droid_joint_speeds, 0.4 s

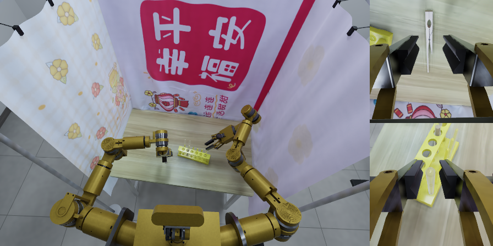R joints -20 103 153 -61 154 -118 67, 503 -171 163, -10 64 -76, 99 15 -1, 23. L joints -4 89 0 -70 106 -93 -91, 452 116 104, 33 5 -94, -14 99 0, 33. Camera -109 -7 1358, 55 0 -83, 3 -100 2

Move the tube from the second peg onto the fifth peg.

[0.20, 0.03, -0.04, 0.02, -0.05, -0.09, 0.16, 0.74, 0.00, 0.00, 0.00, 0.00, 0.00, 0.00, 0.00, 0.61]
